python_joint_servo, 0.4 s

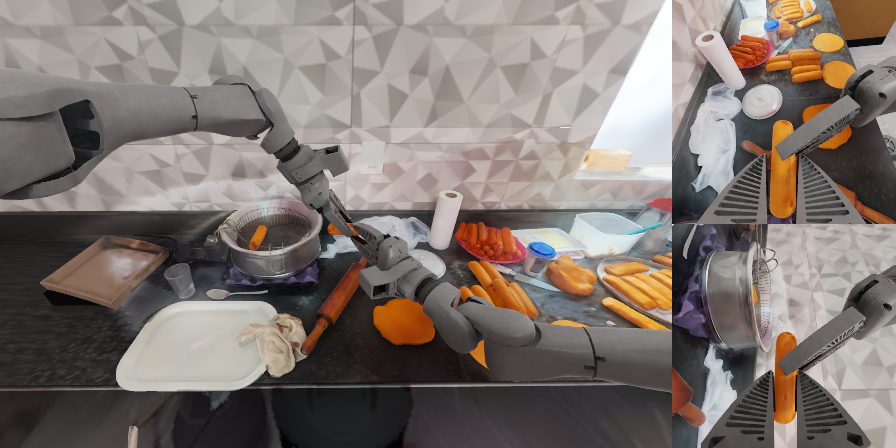R joints -3 -64 -89 -127 -25 -37 -20, 628 -31 219, 87 50 -3, 4 1 100, 28. L joints -51 32 105 -72 -50 26 -58, 638 -10 231, 10 -53 -84, -99 0 -12, 38. Base. Camera 51 26 620, 84 -1 -55, -1 -100 0
right.servo_j([-0.060, -1.110, -1.545, -2.213, -0.432, -0.646, -0.354])
right.gripper.move(0.028)
left.servo_j([-0.893, 0.550, 1.824, -1.258, -0.881, 0.447, -1.004])
left.gripper.move(0.038)
base.move(0.000, 0.000, 0.000)

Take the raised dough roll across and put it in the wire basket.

right.servo_j([-0.060, -1.110, -1.545, -2.213, -0.432, -0.647, -0.354])
right.gripper.move(0.026)
left.servo_j([-0.886, 0.541, 1.825, -1.244, -0.877, 0.433, -1.008])
left.gripper.move(0.025)
